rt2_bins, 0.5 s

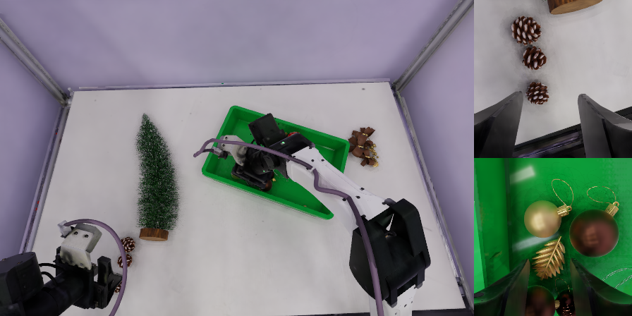R 427 -50 33, 16 46 -87, 94 -33 0, 39. L 182 285 124, 55 -26 -79, -29 -95 11, 56. Camera 153 3 758, 41 -2 -91, -4 -100 0

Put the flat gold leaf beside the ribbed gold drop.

0 128 128 127 128 128 128 142 148 124 131 125 150 141 48
